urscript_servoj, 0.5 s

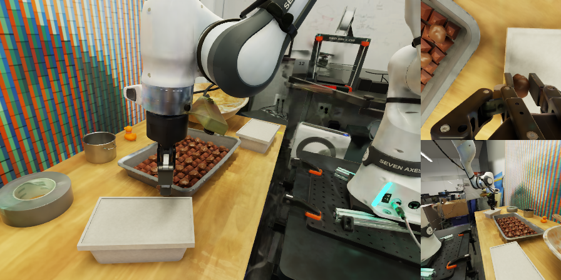R joints 15 21 22 -125 -14 145 13, 447 340 105, 0 0 -100, -56 83 0, 21. Camera 213 680 414, 35 -83 -43, -90 -43 9
servoj([0.2583, 0.3672, 0.3876, -2.1793, -0.2436, 2.5258, 0.2342])
rq_move(192)

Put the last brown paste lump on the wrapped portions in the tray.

servoj([0.1735, 0.4395, 0.3296, -2.0593, -0.2210, 2.4772, 0.1634])
rq_move(193)
